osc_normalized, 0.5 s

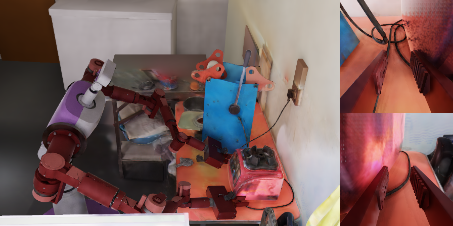R 865 -131 45, 95 26 -19, 26 -96 0, 29. L 834 120 59, 86 0 -51, 0 -100 0, 29. Base. Camera 573 -1316 1332, -3 82 -56, 100 4 0

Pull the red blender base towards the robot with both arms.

[0.003, 0.000, 0.001, 0.000, 0.000, 0.000, 0.34, 0.001, -0.001, -0.005, 0.001, 0.001, 0.007, 0.33, 0.000, 0.000, 0.007]
